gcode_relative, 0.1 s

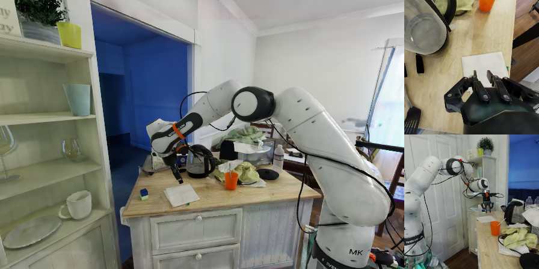R 661 -77 78, -21 -31 -93, -76 64 -5, 35. Camera 98 534 511, 56 -80 -22, -82 -57 1

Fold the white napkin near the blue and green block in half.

G91 G1 X4.1 Y-1.4 Z-5.8 A0.0 B0.3 C1.0 S35.3
